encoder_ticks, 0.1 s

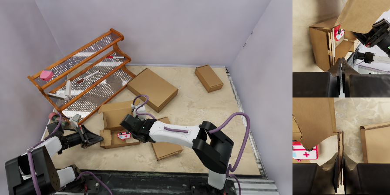R joints 62 109 72 -27 26 45, 248 41 43, 58 14 -81, 18 -98 -4, 8. L joints 28 73 19 -19 69 -10, 199 229 70, 52 -78 -35, 8 -37 93, 0. Camera -89 -3 856, 56 1 -83, 3 -100 0
2748,3286,2871,1741,2349,2563,8,2368,2876,2265,1831,2830,1931,0

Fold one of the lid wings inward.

2756,3283,2872,1725,2334,2560,1,2368,2876,2265,1831,2831,1931,0
